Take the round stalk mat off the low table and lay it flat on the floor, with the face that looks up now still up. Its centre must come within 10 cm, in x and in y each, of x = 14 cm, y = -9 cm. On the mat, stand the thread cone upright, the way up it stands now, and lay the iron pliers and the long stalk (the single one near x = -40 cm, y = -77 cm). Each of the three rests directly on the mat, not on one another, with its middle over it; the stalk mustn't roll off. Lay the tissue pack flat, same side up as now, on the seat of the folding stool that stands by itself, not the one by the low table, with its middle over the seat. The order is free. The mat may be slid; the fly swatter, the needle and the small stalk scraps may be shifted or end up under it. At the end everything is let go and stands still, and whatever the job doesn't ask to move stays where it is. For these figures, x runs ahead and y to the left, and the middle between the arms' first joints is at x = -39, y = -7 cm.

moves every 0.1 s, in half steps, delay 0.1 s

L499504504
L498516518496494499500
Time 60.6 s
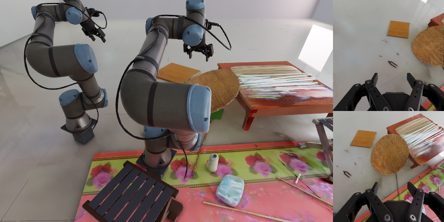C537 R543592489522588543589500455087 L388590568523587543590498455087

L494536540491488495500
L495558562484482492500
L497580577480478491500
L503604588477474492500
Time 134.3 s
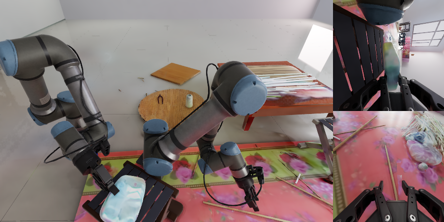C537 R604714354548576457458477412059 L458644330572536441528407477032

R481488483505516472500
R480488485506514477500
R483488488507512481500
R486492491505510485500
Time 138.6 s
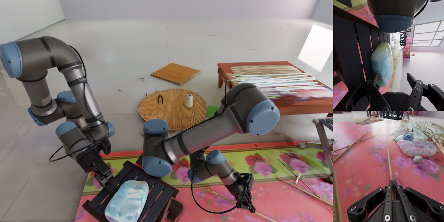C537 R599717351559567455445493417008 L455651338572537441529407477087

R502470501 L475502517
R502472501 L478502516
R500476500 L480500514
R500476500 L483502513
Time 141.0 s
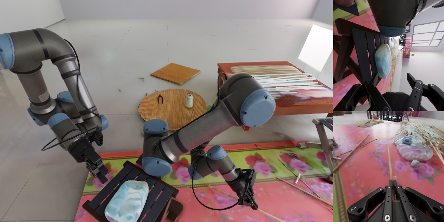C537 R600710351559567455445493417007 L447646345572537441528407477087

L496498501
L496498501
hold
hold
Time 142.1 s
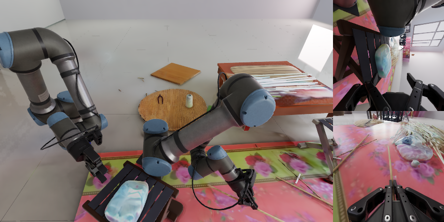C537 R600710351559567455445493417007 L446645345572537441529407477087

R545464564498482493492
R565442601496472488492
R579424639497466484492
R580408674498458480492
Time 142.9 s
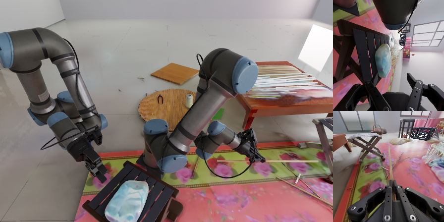C537 R623679409587549490489500401007 L446645345572537441529407477087

R478360776508440471492
R447360769510440472492
R417360759512440472492
R392362738515442476492
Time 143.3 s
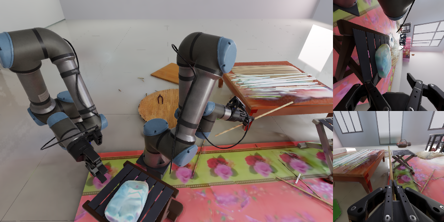C537 R617656453591534522522504403007 L446645345572537441529407477087

R373370714516444478492
R362380685517448481492
R359392656519452483492
R366404625517458487492
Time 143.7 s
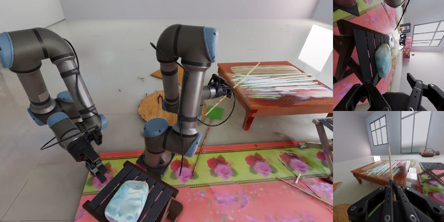C537 R594632492581517556556508417007 L446645345572537441529407477087

R378418595516464491492
R397434572511472493492
R422454547508480494492
R453474526505488498492
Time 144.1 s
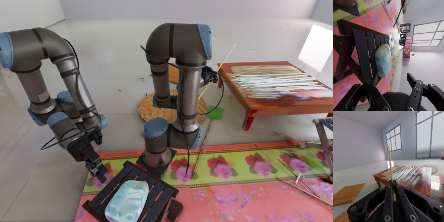C537 R572617509567506574573511432007 L446645345572537441529407477087

R480490510503494499492
R497498503
hold
hold
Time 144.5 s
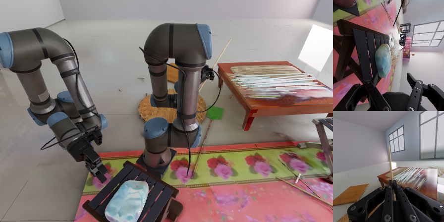C537 R568615512565504576575512435007 L446645345572537441529407477087

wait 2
R493512514497498501492
R477544555488492504492
R448592607478484509492
R419642650466476514492
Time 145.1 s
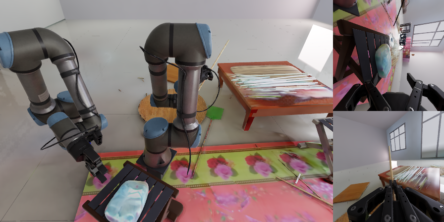C537 R564622520561511579578509438007 L446645345572537441529407477087

R389688669456472517492
R366724667450472516492
R407652603467482510492
R398664585465482509492
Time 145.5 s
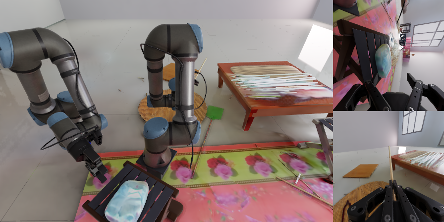C537 R546653546547535581586503449007 L446645345572537441529407477087

R385692576461482510492
R397668564465484509492
R408654538468488506492
R411654524468488506492
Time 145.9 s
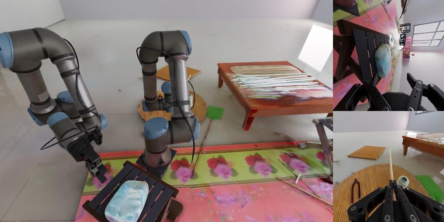C537 R527684559536555575591497458007 L446645345572537441529407477087

R397682523464486507492
R439614506478492503492
R472550501489496501492
R492512499
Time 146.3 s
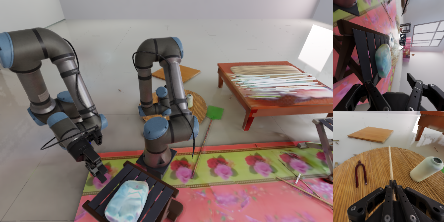C537 R513708562530568567594493465007 L446645345572537441529407477087

hold
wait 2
R499512497
R498522495
R498532495
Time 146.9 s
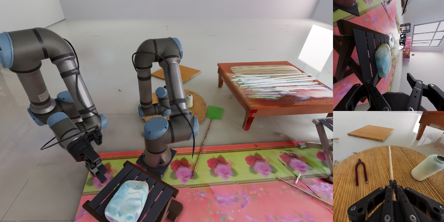C537 R513710562530569566594493466007 L446645345572537441529407477087

R499522497
R501522503
R502522505
R503520503
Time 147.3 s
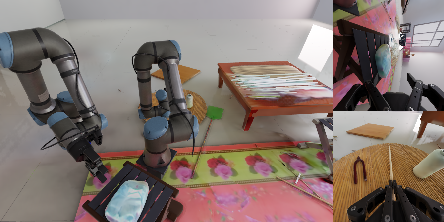C537 R513715562530568567594493466007 L446645345572537441529407477087

R502510501
R503504499500500500532
R500506500500500500532
R501504498500500500532
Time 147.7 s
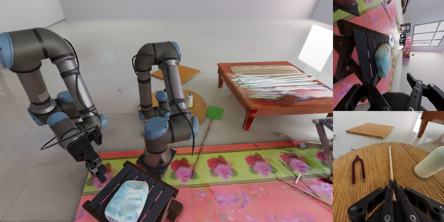C537 R513716562530568567594493466013 L446645345572537441529407477087

R500500500500500500521
R499488496500500500529
R500476494500500500520
R499468491500500500519
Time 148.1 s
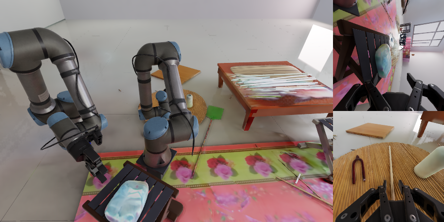C537 R513715562530568567594493466046 L446645345572537441529407477087

R498468493500500500507
R496468492
R498470493
R499470491500502500528
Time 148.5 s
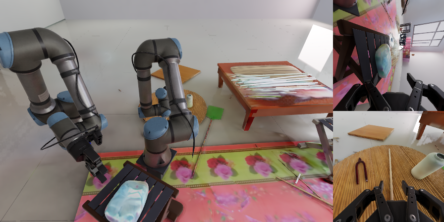C537 R512709561530568567594493466059 L446645345572537441529407477087

R499470491500502500528
R497468490500500500526
R497468490500500500514
R497468490
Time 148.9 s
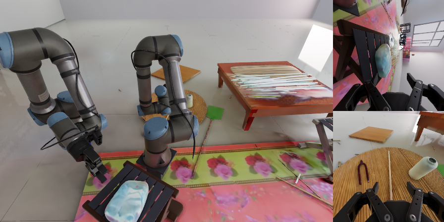C537 R512703559530568567594493465087 L446645345572537441529407477087

R497468490
R499468491
R498476493
R499486496
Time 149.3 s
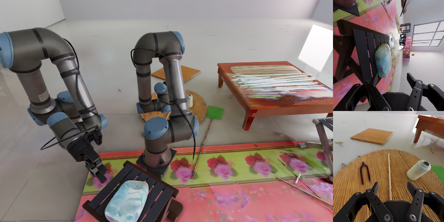C537 R512697558530568566593493465087 L446645345572537441529407477087

hold
hold
hold
hold
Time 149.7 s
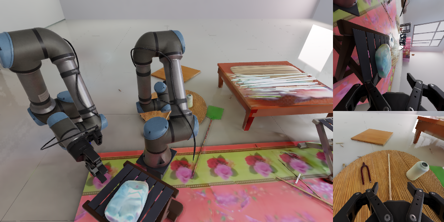C537 R511697557530568566593493465087 L446645345572537441529407477087

hold
hold
hold
hold
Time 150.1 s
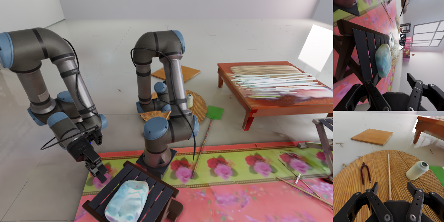C537 R512697557530568566593493465087 L446645345572537441529407477087

hold
hold
hold
hold
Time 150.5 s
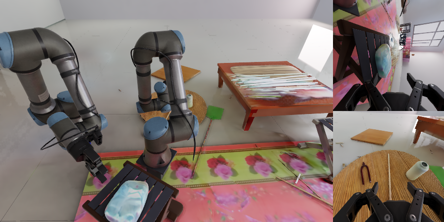C537 R512697557530568566593493465087 L446645345572537441529407477087

hold
hold
hold
hold
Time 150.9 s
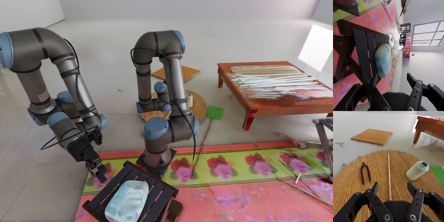C537 R512697557530568566593493465087 L446645345572537441529407477087

done
